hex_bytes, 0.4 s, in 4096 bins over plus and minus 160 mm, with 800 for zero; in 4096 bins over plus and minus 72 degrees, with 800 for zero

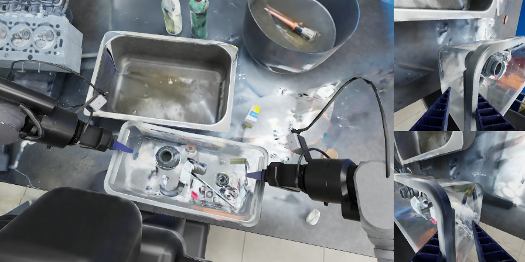R 142 634 32, -62 77 16, 76 64 -14, 41. L -205 634 105, 64 76 -11, 75 -64 -17, 36. Camera 874, -2 97 24, 100 2 0

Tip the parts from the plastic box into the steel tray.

8EF7A77A58008047FFFFF8E884D795801805804FFF
